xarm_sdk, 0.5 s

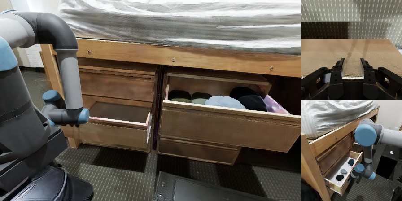R 427 335 -766, 36 8 -93, -21 98 0, 31. Camera -135 -374 -128, 83 28 -49, 34 -94 4
arm.set_servo_cartesian([426.9, 335.1, -766.5, -180.0, 21.7, -167.8])
arm.set_gripper_position(306)

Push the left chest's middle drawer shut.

arm.set_servo_cartesian([459.7, 335.7, -767.3, -179.9, 25.8, -167.7])
arm.set_gripper_position(307)
